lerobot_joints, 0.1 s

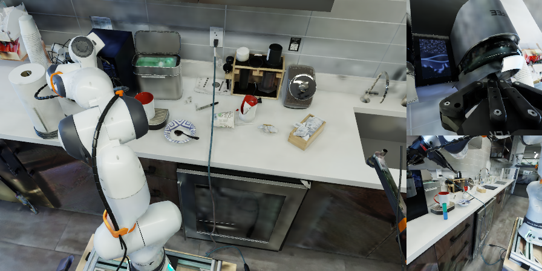R joints 37 12 -1 -105 7 169 10, 640 467 349, 61 49 -62, -42 87 27, 0. Camera -344 -265 1112, 65 14 -75, 20 -98 0
{"j1.pos": 37.1, "j2.pos": 11.7, "j3.pos": -0.5, "j4.pos": -105.1, "j5.pos": 7.4, "j6.pos": 168.8, "j7.pos": 10.0, "grip.pos": 0}

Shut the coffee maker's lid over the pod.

{"j1.pos": 38.5, "j2.pos": 10.5, "j3.pos": -1.8, "j4.pos": -107.5, "j5.pos": 6.3, "j6.pos": 170.2, "j7.pos": 11.2, "grip.pos": 0}
